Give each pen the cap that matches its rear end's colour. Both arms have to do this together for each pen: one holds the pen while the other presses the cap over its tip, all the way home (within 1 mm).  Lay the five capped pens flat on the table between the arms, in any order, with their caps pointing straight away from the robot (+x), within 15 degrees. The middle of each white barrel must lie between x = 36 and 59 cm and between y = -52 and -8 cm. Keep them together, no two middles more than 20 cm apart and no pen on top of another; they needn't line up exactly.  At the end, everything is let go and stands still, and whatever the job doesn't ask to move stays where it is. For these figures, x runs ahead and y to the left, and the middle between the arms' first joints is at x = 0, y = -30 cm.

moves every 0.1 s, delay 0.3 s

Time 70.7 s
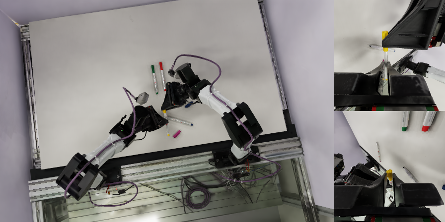C580 R496831317427567487566574512013 L500830304564563544566426512009

R501502499
R501502499
R501502498
R501502499
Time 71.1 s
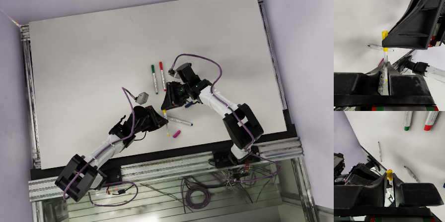C580 R495830317427567488566574512013 L500829304564562545565425511009

R501502499
R501501499
R501501499
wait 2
R501501499499499500516
R501501499499499500516
R501501499500499500515
R498499502
R497498504502499503500 L500502498
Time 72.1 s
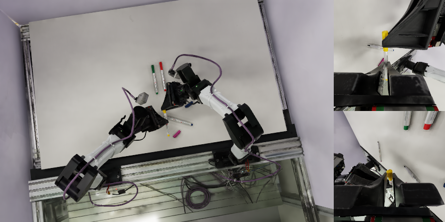C580 R496830316428568487567573510027 L500829304563562546565425512009

R496498504502499503500 L500502498
R496498503502499503500 L500502498
R499497504502500503500 L500502498
R501496504 L500502498
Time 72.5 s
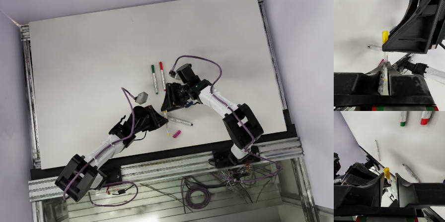C580 R497831316429569486568573510028 L500829305563562546565425512009

R514489505 L499503499499501502491
R527482505 L498503501
R537479503500494499500 L491505514498500508491
R544478500501489496500 L484507526498500514491
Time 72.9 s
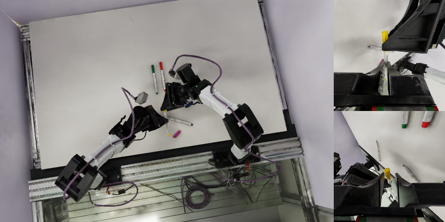C580 R496830316428568487567573512028 L500829305563562546565425512009

R545486489502472491500 L474509547497499524491
R546493479504458487500 L466510560497500532491
R553504470506445482500 L457516567495500539491
R564514463508438477500 L449522566493501544491
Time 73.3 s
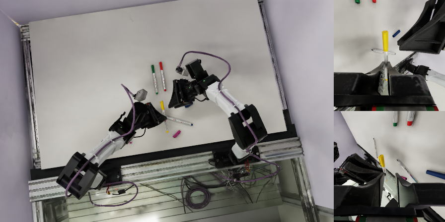C580 R507826319431571485568571519028 L497830312558567546570430514009

R566515458512433476500 L444526559491501546491
R560511459516430478500 L442526553490501546491
R539508462520431482500 L447522538490502541491
R522507466522433486500 L453517527491502535491
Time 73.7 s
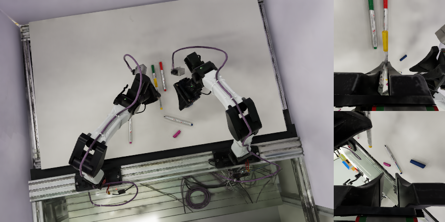C580 R518828316452581467560558555028 L489831336536580548586452517009

R501505465524434492500 L463516508490502527491
R485505468526435496500 L472515497491502520491
R474506473527438502500 L479521489490501514491
R468508477526441506500 L483525487490501511491
